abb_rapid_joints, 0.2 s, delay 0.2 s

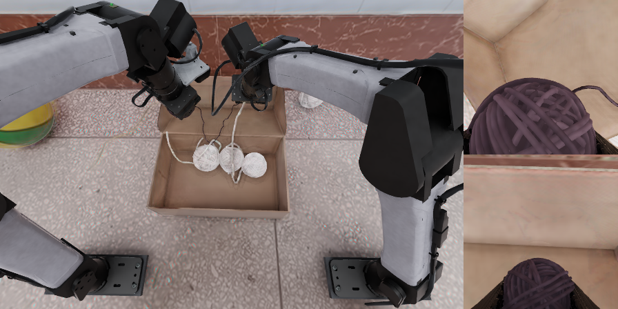R joints 35 130 106 -41 14 32, 462 -37 99, 46 2 -89, 0 -100 -3, 36. L joints -27 107 90 -57 -8 14, 381 141 167, 30 0 -95, -62 -76 -20, 63. Camera 50 5 588, 42 1 -91, 1 -100 -1
T_ROB_R: MoveAbsJ [35.0,130.3,105.9,-41.4,14.0,32.0], vmax, fine, tool0;
T_ROB_R: g_MoveTo 35.5;
T_ROB_L: MoveAbsJ [-27.3,107.4,90.5,-57.1,-8.4,13.7], vmax, fine, tool0;
T_ROB_L: g_MoveTo 62.7;

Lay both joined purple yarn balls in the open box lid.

T_ROB_R: MoveAbsJ [33.8,136.5,101.9,-30.6,15.8,29.8], vmax, fine, tool0;
T_ROB_R: g_MoveTo 31.3;
T_ROB_L: MoveAbsJ [-25.1,116.2,97.2,-47.8,-8.6,-3.5], vmax, fine, tool0;
T_ROB_L: g_MoveTo 58.3;
